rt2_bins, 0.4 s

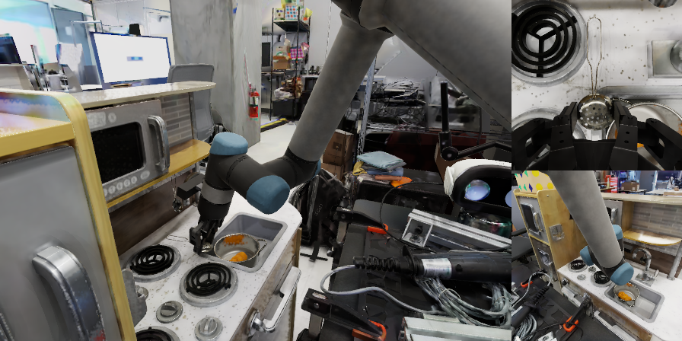R 681 -44 44, 30 1 -95, 2 -100 0, 42. Camera 291 439 482, 42 -83 -37, -89 -45 0

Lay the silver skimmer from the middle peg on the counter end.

0 111 127 138 128 128 128 250
